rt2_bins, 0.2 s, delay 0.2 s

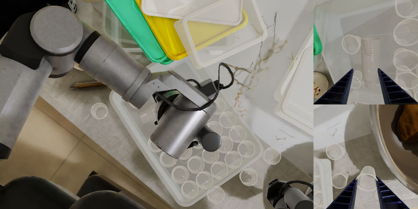R 273 -302 88, 26 -10 -96, -38 -93 0, 40. L 328 58 68, 21 19 -96, -51 -82 -28, 54. Camera 196 5 965, 13 8 -99, 52 -85 0

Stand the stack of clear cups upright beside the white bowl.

0 128 128 128 128 128 128 164 129 128 117 128 128 128 127
